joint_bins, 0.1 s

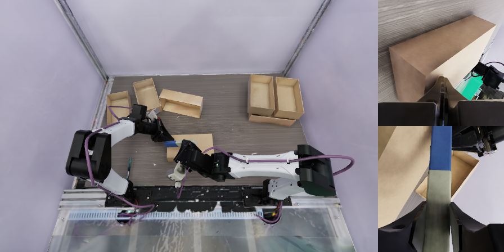R joints 76 85 52 -9 27 -80, 193 47 149, 58 54 -61, 30 55 78, 31. L joints -10 93 46 -19 46 -35, 264 120 71, 16 -76 -63, 17 -61 77, 0. Camera -113 16 856, 49 2 -87, 0 -100 -3

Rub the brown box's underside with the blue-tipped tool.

125 117 115 134 124 123 0 128 128 128 128 128 128 0
